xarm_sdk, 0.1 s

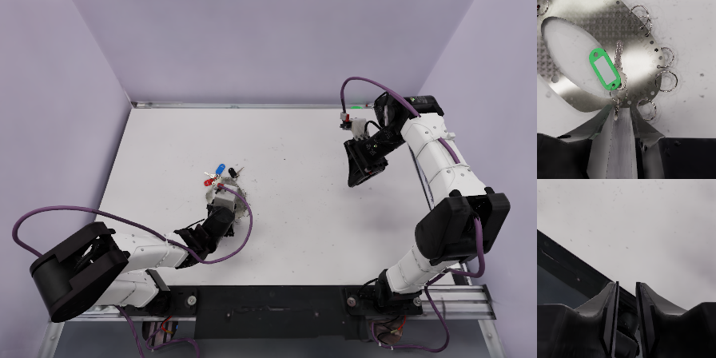R 277 -222 209, 3 42 -91, 45 -82 -36, 15. L 249 134 35, 81 -19 -55, -24 -97 -2, 18. Camera -110 11 854, 52 0 -86, 0 -100 0
right.set_servo_cartesian([276.7, -221.9, 208.7, -158.5, -12.5, 24.1])
right.set_gripper_position(141)
left.set_servo_cartesian([248.7, 133.5, 35.3, -178.3, -56.3, -15.0])
left.set_gripper_position(166)

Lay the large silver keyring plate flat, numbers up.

right.set_servo_cartesian([276.6, -221.8, 208.7, -158.4, -12.5, 24.1])
left.set_servo_cartesian([233.6, 140.6, 65.8, -178.0, -55.3, -15.2])
left.set_gripper_position(168)
